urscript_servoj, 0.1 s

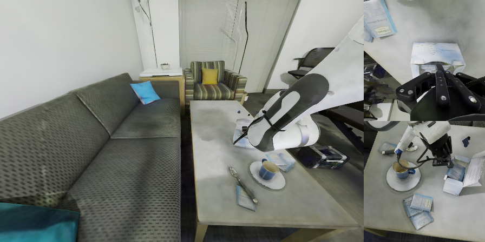R joints 26 88 -20 -80 35 189 16, 688 14 99, 45 -21 -87, 42 91 -1, 0. Camera 266 471 521, 83 -13 -54, -17 -99 -2
servoj([0.4487, 1.5347, -0.3426, -1.3920, 0.6045, 3.3041, 0.2836])
rq_move(255)

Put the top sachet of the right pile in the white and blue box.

servoj([0.4518, 1.5797, -0.3681, -1.3267, 0.6161, 3.2687, 0.3119])
